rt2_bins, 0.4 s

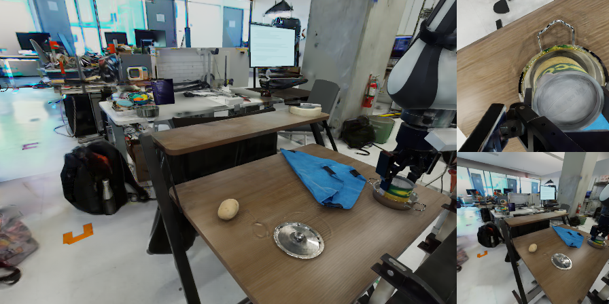R 481 -189 44, 1 -1 -100, 34 94 0, 64. Camera 275 438 355, 77 -48 -42, -51 -86 3

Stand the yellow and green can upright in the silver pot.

0 127 128 129 129 130 128 0
